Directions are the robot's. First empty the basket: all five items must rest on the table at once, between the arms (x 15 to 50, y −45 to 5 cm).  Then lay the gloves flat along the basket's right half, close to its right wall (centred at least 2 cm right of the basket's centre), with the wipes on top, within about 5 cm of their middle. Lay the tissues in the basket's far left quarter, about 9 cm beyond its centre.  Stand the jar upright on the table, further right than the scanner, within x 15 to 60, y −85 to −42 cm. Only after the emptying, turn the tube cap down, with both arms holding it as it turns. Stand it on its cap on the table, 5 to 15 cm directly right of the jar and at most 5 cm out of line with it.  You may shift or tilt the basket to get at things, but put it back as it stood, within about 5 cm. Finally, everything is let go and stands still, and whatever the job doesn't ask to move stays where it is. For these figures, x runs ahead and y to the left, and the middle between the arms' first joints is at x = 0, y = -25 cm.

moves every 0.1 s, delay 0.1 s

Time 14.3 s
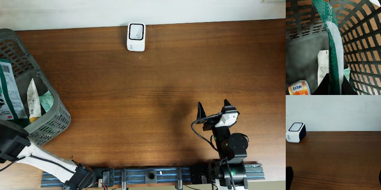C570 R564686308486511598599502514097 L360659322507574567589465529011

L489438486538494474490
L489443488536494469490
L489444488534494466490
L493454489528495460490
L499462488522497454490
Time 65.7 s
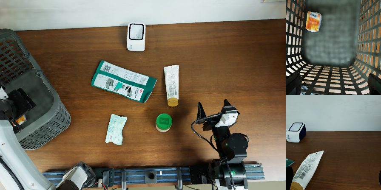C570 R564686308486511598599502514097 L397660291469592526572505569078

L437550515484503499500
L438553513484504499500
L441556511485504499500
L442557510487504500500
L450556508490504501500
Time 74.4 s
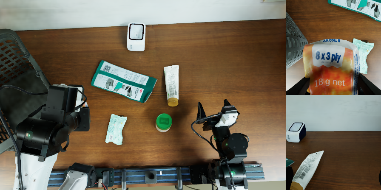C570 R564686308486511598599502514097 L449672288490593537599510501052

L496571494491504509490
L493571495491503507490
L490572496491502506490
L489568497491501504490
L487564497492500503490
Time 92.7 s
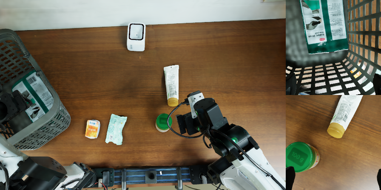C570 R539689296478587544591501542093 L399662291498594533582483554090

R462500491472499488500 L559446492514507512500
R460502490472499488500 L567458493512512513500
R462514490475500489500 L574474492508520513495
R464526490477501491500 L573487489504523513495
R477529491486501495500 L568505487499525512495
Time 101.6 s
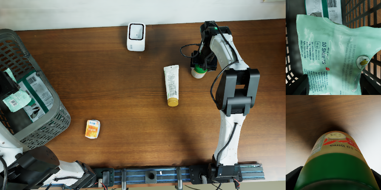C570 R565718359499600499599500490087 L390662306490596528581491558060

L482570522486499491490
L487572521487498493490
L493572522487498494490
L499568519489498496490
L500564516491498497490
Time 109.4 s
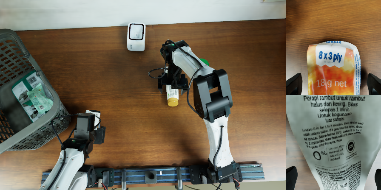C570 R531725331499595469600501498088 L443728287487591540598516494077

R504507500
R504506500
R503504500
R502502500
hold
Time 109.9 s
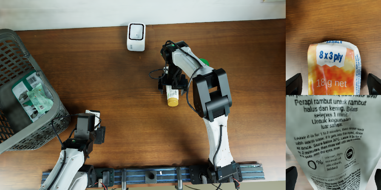C570 R532727331499595468600501499088 L443728287487591540599516495077

hold
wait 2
R500500500500501500460 L500500499500501500460
R500500500500501500460 L500500499500501500460
R500500500500501500460 L501499501500501500460
R500500500500500500460 L501498501500500500460
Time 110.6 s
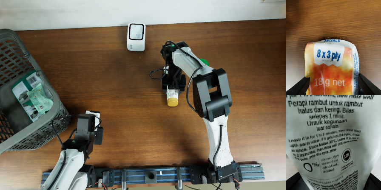C570 R532727331500595468600500499055 L443729287487591540599516495052

R500500500500500500460 L500498501500500500460
R500500500500500500460 L500498501500500499460
hold
L501498501
L501498501
L501498502
L501498502
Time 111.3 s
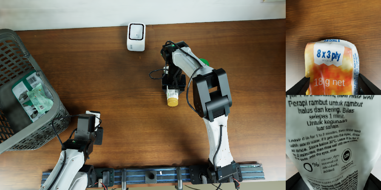C570 R532727331500595468600500499055 L443729287487591539598517495052

L501498502
L501498502
L500498503
L500498503
L500498503
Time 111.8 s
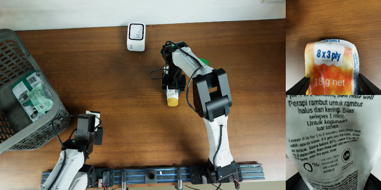C570 R532727331500595468600500499055 L443729286487591539599516495052

L501498503
L501498503
L500498503
L500498503
L500498502
L500499502
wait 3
L501491499
L501483497
L502470496
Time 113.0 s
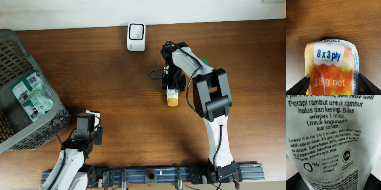C570 R532727331500595468600500499055 L443727286487592537599516494052

L504461497503500500490
L506447499505501500490
L508437500505502500490
L508427504507502500490
L508423506508502500490
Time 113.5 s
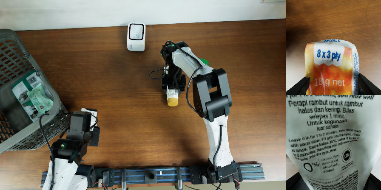C570 R532727331500595468600500499055 L446703284489591541598516491052

L506424506507501499490
L503424507507500499490
L501426508506499498490
L501427508505499497490
L497428509505497497490
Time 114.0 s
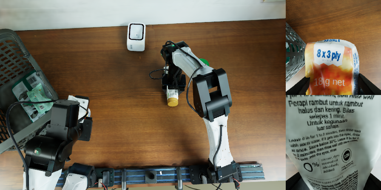C570 R532727331500595468600500499055 L447669286492587549598515491052

L492429510505495496490
L477437511504488497490
L465444512503483499490
L448466515500479501490
L437484518498478501490
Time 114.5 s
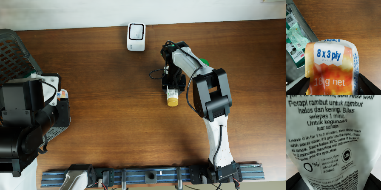C570 R532727331500595468600500499055 L435640292482583553598512514052

L431505517494479501490
L432515518493482500490
L435527519493485500490
L437533517494487500490
L441543514493490499490
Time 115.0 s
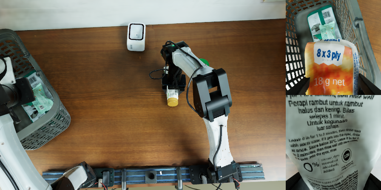C570 R532727331500595468600500499055 L403645301466585540589515543052

L444555512489492498490
L447562512488493497490
L448563512489493498490
L449564510490494499490
L449565507489494499490
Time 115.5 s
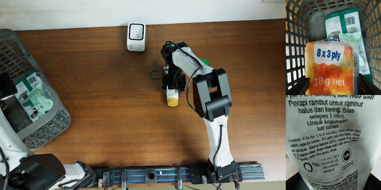C570 R532727331500595468600500499055 L378664309462587531583518552052

L450568505489494500490
L451569505490494501490
L454572503490494501490
L456573502490494501490
L464573499491495500490
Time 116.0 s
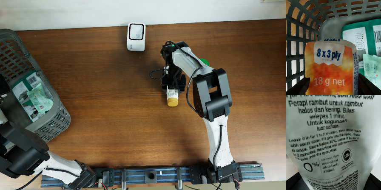C570 R532727331500595468600500499055 L355688316457587523578523558052

L471572497491496500490
L482565494492498499490
L490560492493499498490
L496552490493499498490
L499546490494499498490
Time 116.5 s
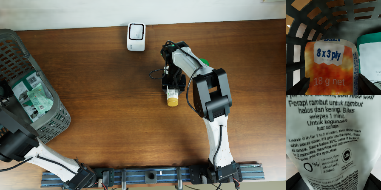C570 R532727331500595468600500499055 L345709319455587520576526559052

L502534490494499497490
L505525489494499497490
L505518489495499498490
L505516489495499498490
L505516489495499498514
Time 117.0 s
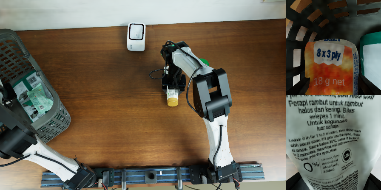C570 R532727331500595468600500499055 L344714319455587519577526559052

L505516489495499498514
L504514491496499498512
L502510494497499499500
L501506497
L500503498
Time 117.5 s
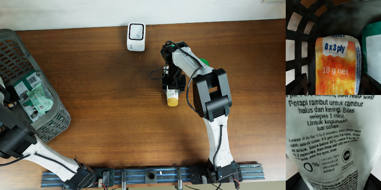C570 R532727331500595468600500499055 L345717316457589515577527558064

L501495499
L503490499
L504484499
L504478500
L503471502
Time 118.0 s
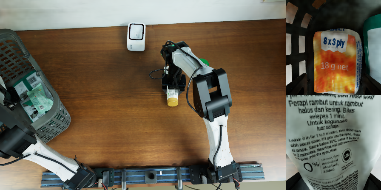C570 R532727331500595468600500499055 L347719314459590512577527557064

L502464504504500503500
L500457506505500504500
L499453508506500505500
L497457510507500506500
L495461512507500506500
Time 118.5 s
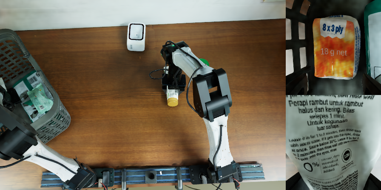C570 R532727331500595468600500499055 L349715312461591510578527557064

L496466511506501505500
L496468511506501505500
L496469511506500505500
L496469511506500505500
L496472509505500504500
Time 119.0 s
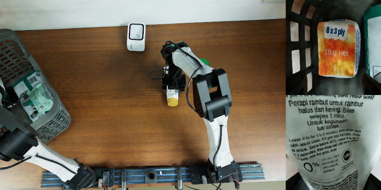C570 R532727331500595468600500499055 L348712313459590512577528557064

L498481506504500503500
L500494504
L502502502
L502504502
L502504502
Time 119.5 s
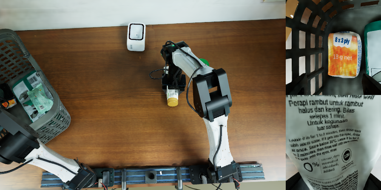C570 R532727331500595468600500499055 L347706314456588515576528559064

L502504501
L502504501
L502504501
L501504501
L501504500
L501504500
L501504499
L501504499
L501504499
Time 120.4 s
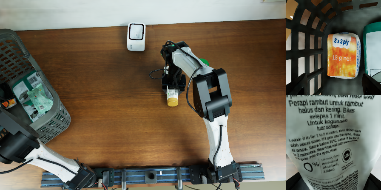C570 R532727331500595468600500499055 L347706315456588515576528559064

L501504499
L501504499
L501504499
L501504499
L503494498
L506484497
L514464498502500498500
L518441502507500499500
L524416510516500500500
L530402516523500500500
L539403518526501497495
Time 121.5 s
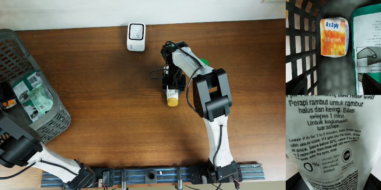C570 R532727331500595468600500499055 L357692313463591518578520559064

L545411518526501495495
L550419518526503492495
L553422518526504491500
L558425520526506490500
L563427521525507490500
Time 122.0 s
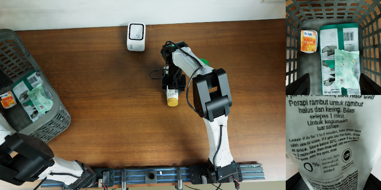C570 R532727331500595468600500499055 L377665319473586544581495559058

L570438522522511491500
L574447523519513491500
L578461523515515490494
L579472523512516490494
L578488522509515487494
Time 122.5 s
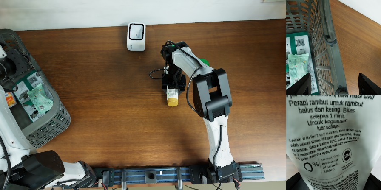C570 R532727331500595468600500499055 L406649331493577564588475540053

L577503520506514484500
L574521516500512479500
L571530514497511476500
L568535513496510474500
L567539512495509473500
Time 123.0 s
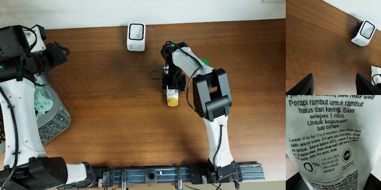C570 R532727331500595468600500499055 L436658341523573565586454522050

R500491500 L567544510492509472500
R499483499 L567548509490509471500
R494470497500495500490 L566551508488509470500
R489458496502491501490 L565551506487509470500
R482456495505485502490 L563552502488510468500
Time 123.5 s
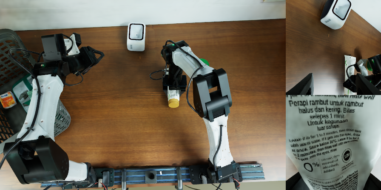C570 R533723328502593463600498500055 L462678348554564555568429516050

R476457492507479503490 L562552498488510466500
R472459490507477504490 L552547491488510466500
R474461490507477504490 L543543485489511467500
R480467493507482504490 L532534481491511470500
R485471496507485503490 L526531478491511472500
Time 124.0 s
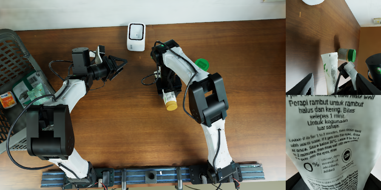C570 R526715322510593464597499524055 L481697351580538547538408510050

R490475500506490503490 L524528478492512476500
R493478502506494503490 L523527478491512478500
R494480504506496503490 L529526482491512482500
R494480504506497503490 L534525486490511485500
R493480504506497503490 L534519492489508490500
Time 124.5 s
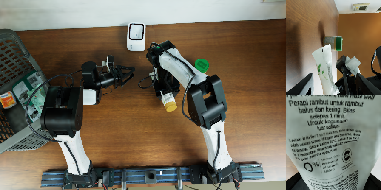C570 R525714321511593465595500530055 L492707347592513537514401502050

R493480504506497503490 L530512499490505495500
R494482504505498502490 L517502504495502497500
R496488502503498501490 L506495509
R498496500 L499496510
L498498510
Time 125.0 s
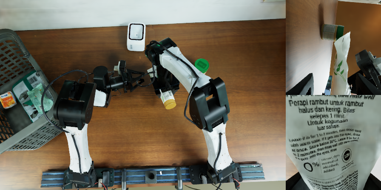C570 R523708322510595470595500533055 L500710344594512531509401512050

L498498510
L498498509
L498498507
L498499505
L498500503
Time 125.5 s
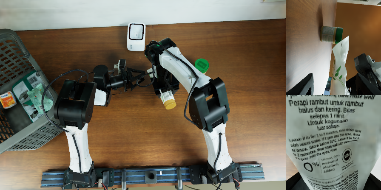C570 R523708322510595470594500533055 L500710346594512531509401511050

hold
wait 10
L508499503
L515499505
L524499509
L533500510
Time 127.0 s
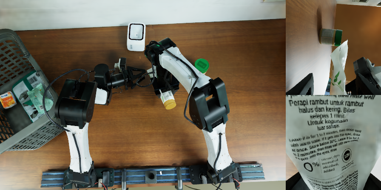C570 R523708322510595470594500533055 L502709348594511532509401509050

L532500509
L526500508497499500500
L514501506496498500500
L506502504496498500500
L502504501496499500500
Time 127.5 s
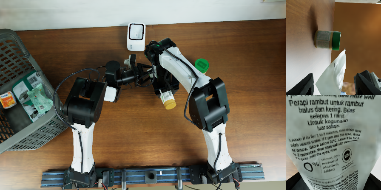C570 R523708322510595470594500533055 L511708351594511532509401507050

L502504500496500500500
L503503499496500500500
L502501499
L502500499
L502500499
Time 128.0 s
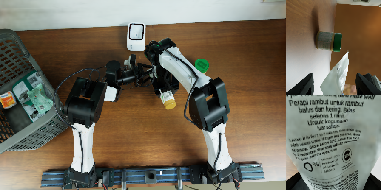C570 R523708322510595470594500533055 L512710351594512532509401511050

hold
hold
hold
hold
L500499500501500500462
L500499500501500500462
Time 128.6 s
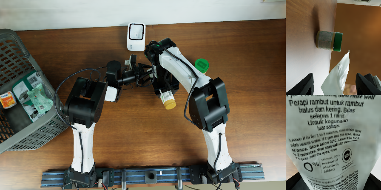C570 R523708322510595470594500533055 L512710351594512531509401511029

L500499500501500500483
L500500500501500500490
L500500500500500500490
L500499500501500500490
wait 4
R500500502503500501490 L499495501504500501490
R499499503507500503490 L499490502507500502490
R500497504512500504490 L499481503513500504490
R500492504517501505490 L499471504518500506490
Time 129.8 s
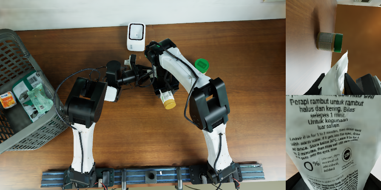C570 R523710322508596474594501534055 L511710352594513533511401507022

R499485507523501507490 L500456504525501507490
R499479509528501508490 L500445504530501508490
R499477510531501508490 L501442501533501509490
R499478509531502508490 L502443498533501509490
R499480508530502508490 L503447494532502509490
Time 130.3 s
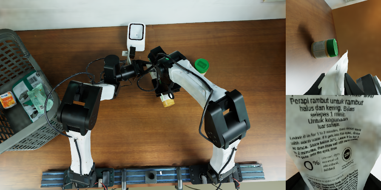C570 R521708327495600509594501534055 L511696354592513538524407474022

R500481506528502508490 L505450490531502509490
R500482505528501508490 L506454486530502509490
R501482505528501509490 L507456484530501509490
R500484503527501509490 L507460480530501510490
R500485502526500508490 L507463477529501510490
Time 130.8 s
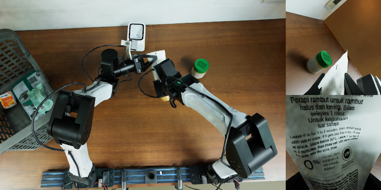C570 R520703332482586548594501533055 L512680352591509541535429439022

R500485502526500508490 L507467475529501510490
R500485503527500508490 L508469474529501510490
R501486502527500508490 L509473472529501510490
R501487502526500508490 L509476471529501510490
R501487502526500507490 L510479470528501510490
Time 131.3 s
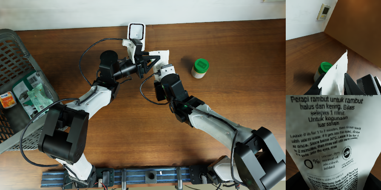C570 R518698336472557577594501533055 L514668345590505544543464417022

R501486502526500507490 L510481469528501510490
R500489502523500506490 L508487471526501509490
R500494500519500504490 L507495474522501509490
R501497499514500503490 L507499478516501507490
R502498498511500502490 L506500480513502506490
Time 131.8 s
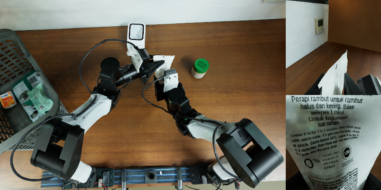C570 R517693339467524591594502533055 L517661338590501544544499410021

R502498498506500500490 L504501484508502504490
R502500496 L503502486505502503490
R502499496 L503502488503501502490
R502499496 L502502488502501502490
R502499496 L502502489
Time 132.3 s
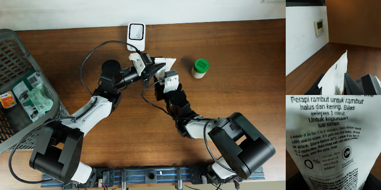C570 R517693339467520592594502533055 L518661336590500544544506410021

R502499496 L502502489
R503499498 L502502492
R503498499 L501501494
R503498500 L501500496
R503497500 L501499497
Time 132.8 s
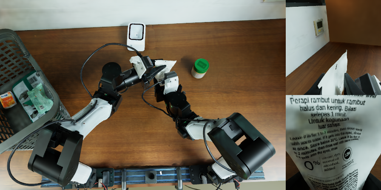C570 R517693338466520592594502534055 L518662335589501545544508411021

R502498501 L501500498
R502499501 L501501498
R502499501 L501501499
R502499501 L501501499
R502499501
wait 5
L500501499499501500519
L500501499499501500519
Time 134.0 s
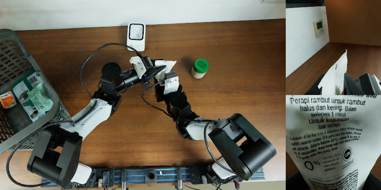C570 R517693338467520592594499534054 L518662334590502544544508410028

R498498500 L500499500500501499512
R497499500499499504490 L495498504
R497499499499499505490 L495498504
R497499499499499505490 L496499504
R497499499499499504490 L487500499
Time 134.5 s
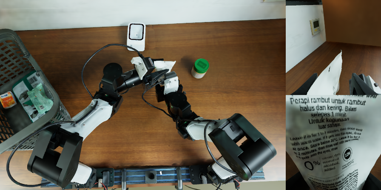C570 R518693338468520593594497533054 L520662333591501542542506409039

R497499500499499504490 L478501494
R508496503500501502490 L462501487
R518493505501503501490 L452495481
R538488510503507499490 L456493482503499500500
R554487513503510497490 L466494484
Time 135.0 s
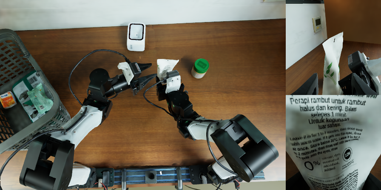C570 R522690340470517594595501530054 L505662327590501544543506410039

R567488515503512495490 L482497490
R570487515503513494490 L491500496
R572490515502513493490 L496501500
R571493515501512493490 L495501502
R571498517500512493490 L495501503
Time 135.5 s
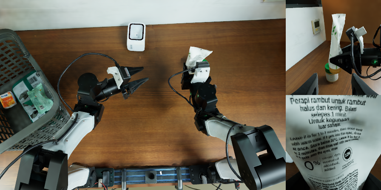C570 R554683348494513599600497506054 L502661324591500541541507409039

R570500519500511494490 L495501503
R566510524498510496490 L496501503
R563522529496509498490 L497500502
R553539530496507502490 L498499502
R545549529496506505490 L499499502
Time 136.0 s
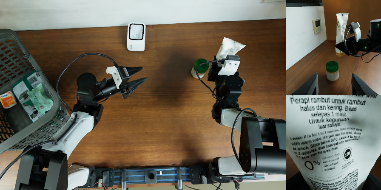C570 R584688358514515598599496487054 L501662324591501542542506409039

R528555521496503505490 L499500502
R516554514497502505490
R506546508498500503490
R504543505
R504534503
